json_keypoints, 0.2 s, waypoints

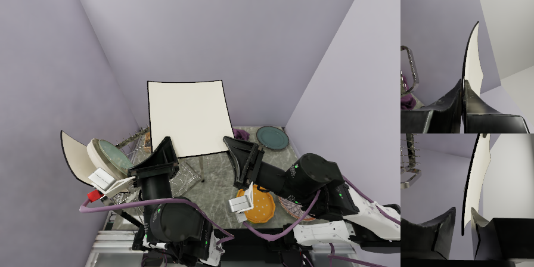R 141 11 565, 44 90 8, -26 4 97, 27. L 131 168 595, 92 27 29, -18 -35 92, 5. Camera -101 72 880, 67 2 -74, 0 -100 -3
{"right": {"points": [88.6, -96.9, 555.4, 146.9, 9.7, 542.3, 134.8, 11.6, 587.4]}, "left": {"points": [20.8, 135.6, 560.8, 128.7, 164.1, 606.6, 133.1, 172.7, 584.1]}}

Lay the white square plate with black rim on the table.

{"right": {"points": [89.0, -98.3, 557.8, 143.9, 9.0, 557.8, 138.1, 9.6, 579.6]}, "left": {"points": [21.3, 137.1, 561.3, 129.8, 166.3, 604.5, 133.5, 173.2, 586.1]}}
